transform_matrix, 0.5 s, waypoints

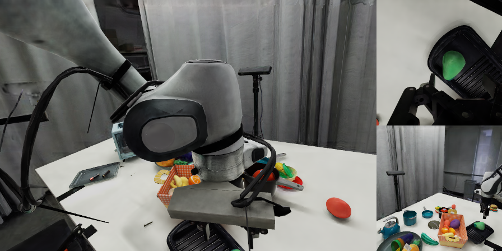R 390 -321 128, -2 -2 -100, -42 91 -1, 83. Camera 174 -476 471, 67 67 -31, 66 -73 -15
matrix: -0.908 -0.418 -0.015 0.390 -0.418 0.908 -0.020 -0.321 0.022 -0.012 -1.000 0.128; gripper: 0.083

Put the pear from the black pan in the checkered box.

matrix: -0.905 -0.426 0.006 0.399 -0.426 0.905 -0.003 -0.322 -0.005 -0.005 -1.000 0.123; gripper: 0.084
